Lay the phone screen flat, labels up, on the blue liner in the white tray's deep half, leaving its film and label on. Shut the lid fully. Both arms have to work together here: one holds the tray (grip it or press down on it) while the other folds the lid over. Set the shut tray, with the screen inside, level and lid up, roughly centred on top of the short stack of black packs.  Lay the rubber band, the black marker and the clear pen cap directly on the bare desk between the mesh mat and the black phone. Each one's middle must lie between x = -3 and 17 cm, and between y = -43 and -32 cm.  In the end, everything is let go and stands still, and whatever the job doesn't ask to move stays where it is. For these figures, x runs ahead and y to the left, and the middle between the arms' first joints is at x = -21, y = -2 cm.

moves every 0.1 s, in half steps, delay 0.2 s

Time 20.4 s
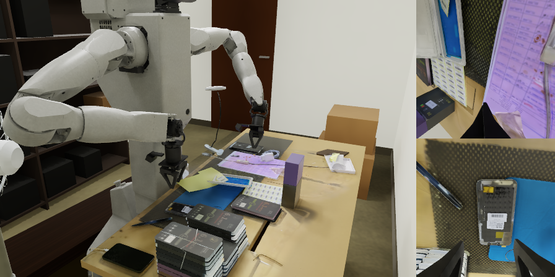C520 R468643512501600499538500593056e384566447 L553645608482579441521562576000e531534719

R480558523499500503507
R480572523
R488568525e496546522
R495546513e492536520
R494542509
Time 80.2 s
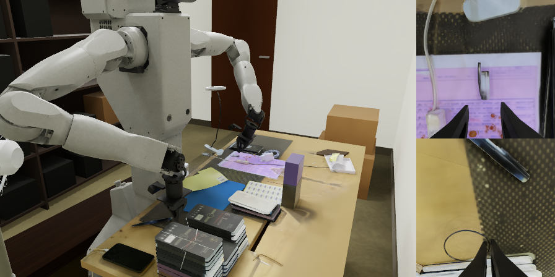C520 R470662482502600501558498582004e376562448 L539662640466593517549501587032e536545714

R480520467
R483522471
R485516479
R490512482
R494512485
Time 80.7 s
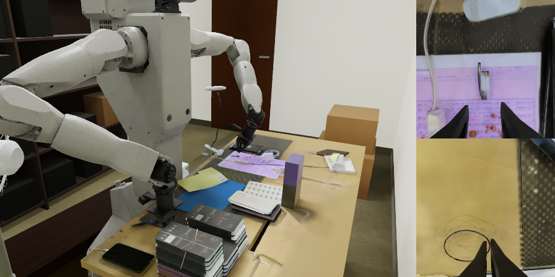C520 R463667473501600500559499581004e372559449 L539662640466593517549501587032e536545714

R493512486
R491512487
R495512489
R498512489
R498510494
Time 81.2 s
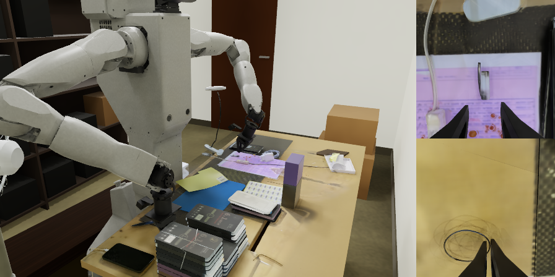C520 R462670471501600500559499581004e371559449 L539662640466593517549501587032e536545714

R499506496
hold
R502498496
R503498498
R503498498
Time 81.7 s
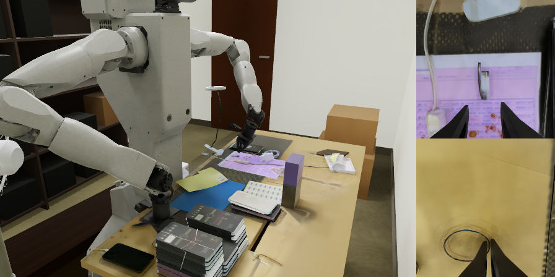C520 R461672470500600500559500581004e371559449 L539662640466593517549501587032e536545714

R503498498
hold
R502496499500500500540
R502494499500500500540
R500488500500500500531
R499482498500500500510
R494470509501496502500
R488458515501492502500
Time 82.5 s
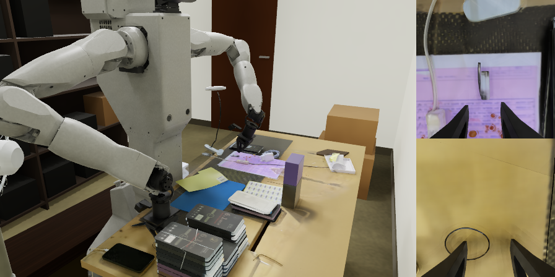C520 R461671471500600500559500581043e371559449 L539662640466593517549501587032e536545714

R476456529502484503500
R467460540502476506500
R460474551503468508500
R461484556503468508500
R474492537503480505500
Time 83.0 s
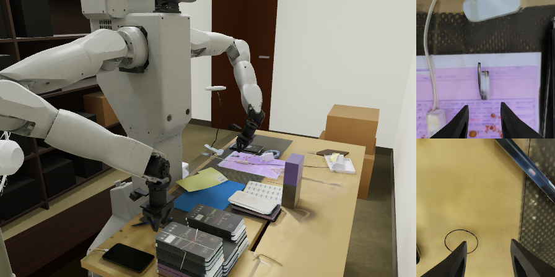C520 R455663479496600501544501590043e368555449 L539662640466593517549501587032e536545714

R481496532502482503500
R479502529502478506500
R478504532502480506500
R481504532503484505500
R488502528502484503500
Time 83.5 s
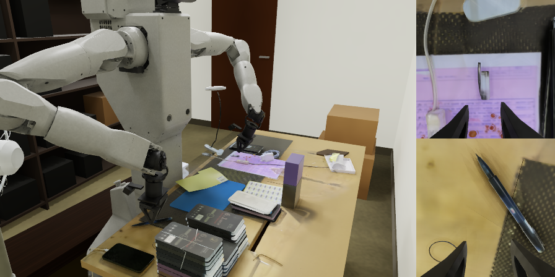C520 R449662487491600501527501596043e367555449 L539662640466593517549501587032e536545714

R490502524502486503500
R490502521502490503500
R491502518502490503500
R495502513501492502500
R495502513501494502500
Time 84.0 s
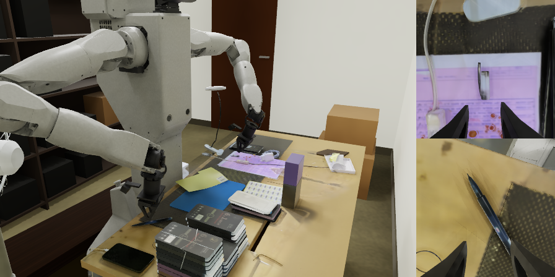C520 R447662491489599501517501598043e367556450 L539662640466593517549501587032e536545714

R491502516501492502500
R491500516501492502500
R495500511
R497500507
hold
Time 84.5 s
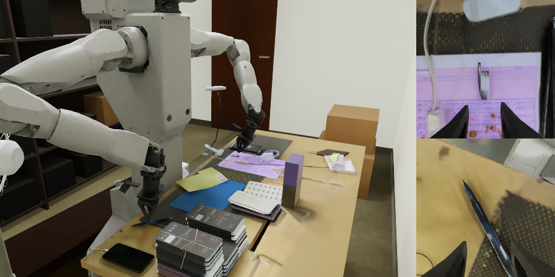C520 R446663494487599501511501599043e368557450 L539662640466593517549501587032e536545714

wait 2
R502512503 L492512503500500500507
R507522503 L486524507500498500507
R507520503 L486522507500498500505
R506520501 L485518503
R504518499 L491516497
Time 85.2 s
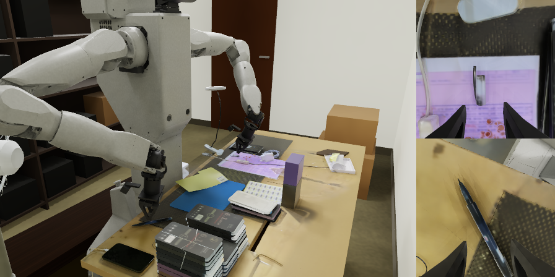C520 R447665494487599501510501599043e369559450 L538664642467593518549500587037e535546714

R503520498 L492518498
R503518501 L492516498
R503514501 L490516500
R502514499 L492516498
R499516498 L494516499
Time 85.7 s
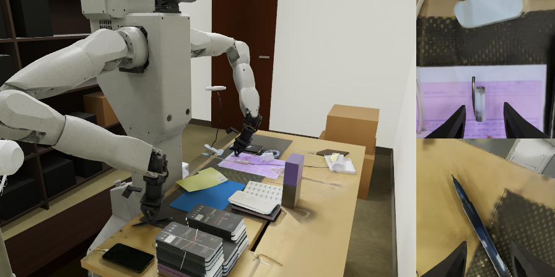C520 R448669495487599501510501599043e371561450 L536668643467593518548500588038e535547714

R499512498 L496512498
R499506498 L498506497
L499502496
L498502497
L498502497
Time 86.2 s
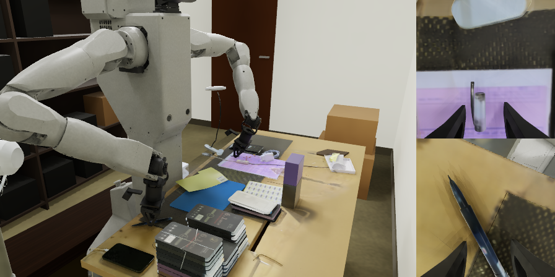C520 R447671494487599501510501599043e371563450 L535670643467593518549500587038e536548713

L498502497
L498502497
L498502497
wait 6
R500502500501500502460 L498500497500498500462
R500500500500500500460 L498502497500498500462
R500500500500500500471 L503500505502500499477
R500500500500500500491 L508500512503500498488
R500500500500500500491 L506500513503500498488
R500500500500500500491 L505502511503500498488
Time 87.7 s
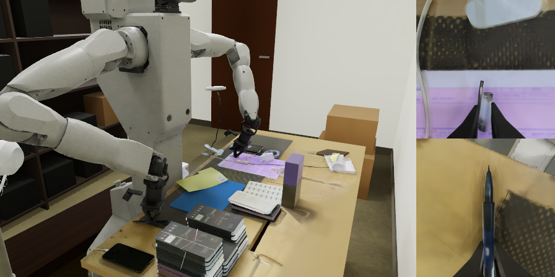C520 R448671494487599501511501599010e371563450 L534670640465592516547503588013e536549713

R500492500 L508492504
R500484500 L508484502
R504470492 L509464484500498500490
R510460483 L505444461497494502490
R518466466497508499491 L502442431493490505490
R523478463497514499491 L500448418495486506490
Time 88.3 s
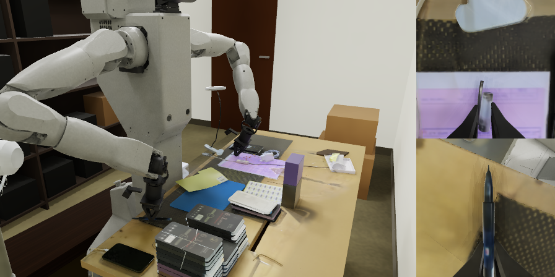C520 R447668496486599503510499599010e371562450 L534666642465592519546499589013e536548713

R519486470500514500491 L493460422495486506490
R515496473499518498491 L488464419493486507490
R514498474497524499491 L486464415494482509490
R511502473498526501491 L488464414496482508490
R512502475500526500491 L482470410493480507490
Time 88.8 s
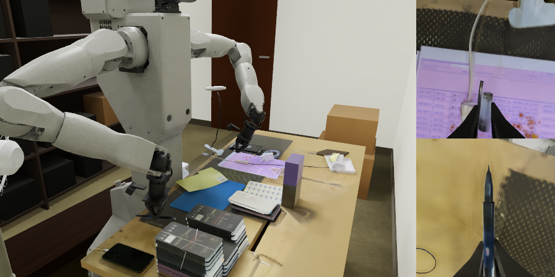C520 R452664490486599505525499597010e371559449 L534657627459590514532500595013e539551709

R514502474497526499491 L475476410494478509490
R512500475497524499491 L474480419495480511490
R511506478499518498491 L471482418495478511490
R513512477499516498491 L470484417494476509490
R513516477498516501491 L472486423494476509490
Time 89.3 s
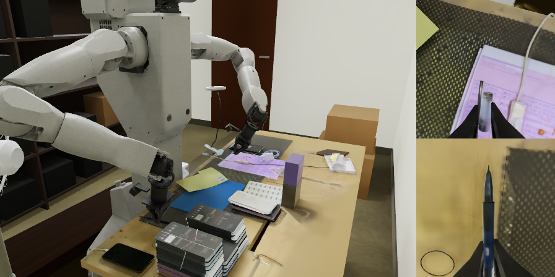C520 R454665485488599507543499590010e372559449 L529653609451587504513503599013e543557703

R510520483498510501491 L470486421495476511490
R509524489 L469486419495474511490e505542472
R507526493 L470486421495478511490e502542472
R504518495 L460490423496476512490
R503512498 L455494427497476514490
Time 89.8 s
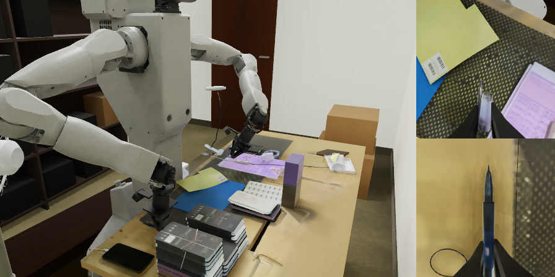C520 R457669480489599506550500587010e373561449 L525651591447584492491504600013e546565696

R501510502 L463488424495476511490
R500508500 L467486423495476511490
R498504501 L468484420495474511490
R498502501 L467486426495476511490
R497502499 L468486435494480509490
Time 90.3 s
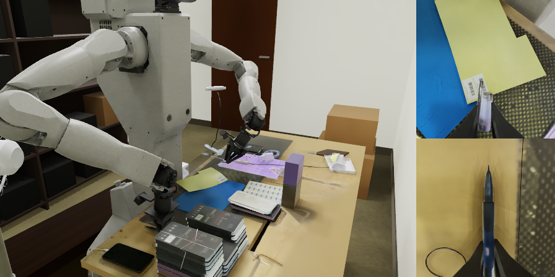C520 R458671479489599506550500587010e374562449 L517651576443580480469501595013e546573690

R497502499 L475488445496484508490
R497502499 L477488453496486508490e490530482
L482488459496488505490e490528485
L480490467496490505490
L481492476496494505490
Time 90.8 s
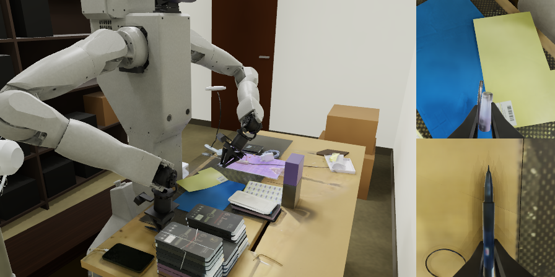C520 R458671480489599506550500587010e374562449 L513649564443577471455501589013e546580685

L488488475496494505490
L491488477498494504490
L490488475497494502490
L490488475495494503490
L490488478495494503490
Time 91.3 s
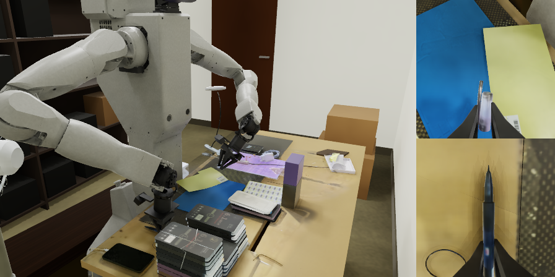C520 R458671480489599506550500587010e374562449 L510650561442576469452498587013e545583683

L493488486
L496490491
L496488491
L498488489
L499488491
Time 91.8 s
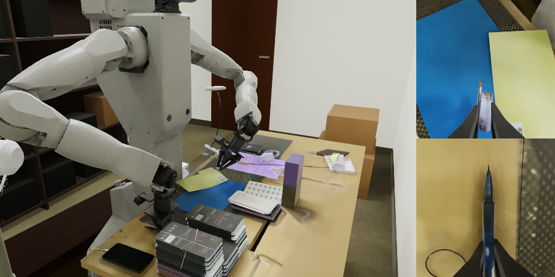C520 R458671480489599506550500587010e374562449 L509650559442575467449498586013e545584682

L498492494
L498494497
L498496497
hold
hold
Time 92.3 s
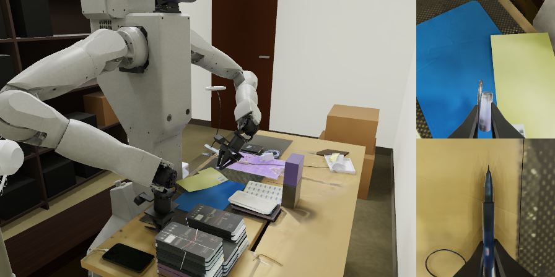C520 R458671480489599506550500587010e374562449 L509649558442574466449499586013e545584682

hold
Le515484494
Le529468490
L507496500e531466489
L518492495
L509498499
L491508508
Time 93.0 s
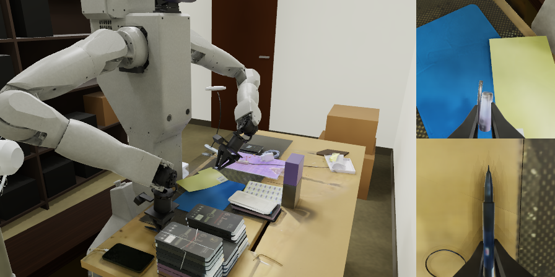C520 R458671480489599506550500587010e374562449 L510647556443574465449501586013e548581681

L488510508
hold
L505496497
L503496498
hold
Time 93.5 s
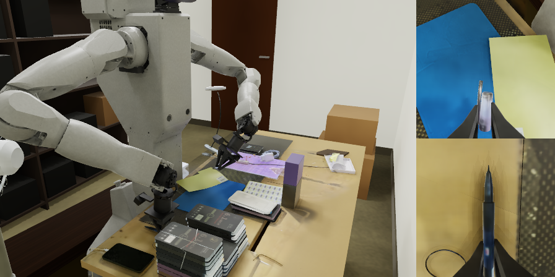C520 R458671480489599506550500587010e374562449 L508649558442574466449499586013e549580680

hold
hold
R500500500500500500517
R500500500500500500517
R500500500500500500514
hold
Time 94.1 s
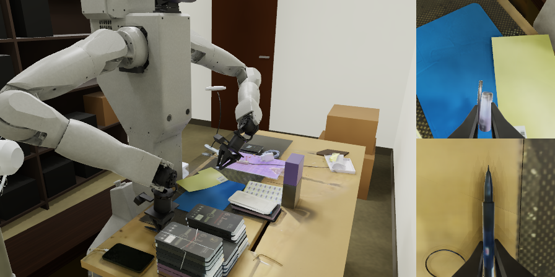C520 R458671480489599506550500587017e374562449 L509648557442574466449500586012e549579680

hold
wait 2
R500492500 L492502488498498501490
R500482500 L483502478498496501490
R503464501 L464506462499492503490
R504450502 L448506446498490504490
